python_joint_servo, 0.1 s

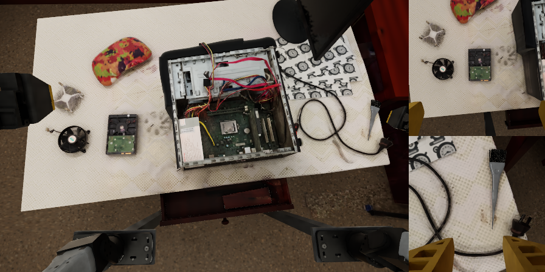R joints -32 100 54 -22 -7 -14, 326 -486 155, 39 -10 -92, -28 -96 -1, 36. L joints 13 78 99 -84 5 11, 277 360 432, 45 2 -89, 2 -100 -1, 93. Camera 150 78 706, 24 -1 -97, -1 -100 0
right.servo_j([-0.555, 1.737, 0.945, -0.383, -0.120, -0.237])
right.gripper.move(0.036)
left.servo_j([0.224, 1.364, 1.720, -1.463, 0.087, 0.195])
left.gripper.move(0.093)

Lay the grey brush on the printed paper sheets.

right.servo_j([-0.581, 1.875, 0.954, -0.236, -0.100, -0.212])
